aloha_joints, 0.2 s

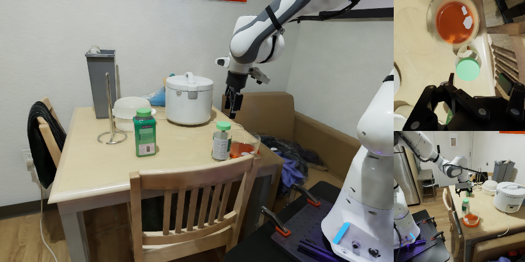R joints -3 -6 -2 -140 0 141 -61, 499 -36 210, 11 0 -99, -82 57 -9, 82. Camera -59 642 516, 67 -62 -41, -66 -75 6
[-0.044, -0.102, -0.029, -2.441, 0.008, 2.453, -1.063, 0.94]

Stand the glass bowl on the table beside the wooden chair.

[-0.067, -0.141, -0.071, -2.572, 0.003, 2.564, -1.213, 0.94]
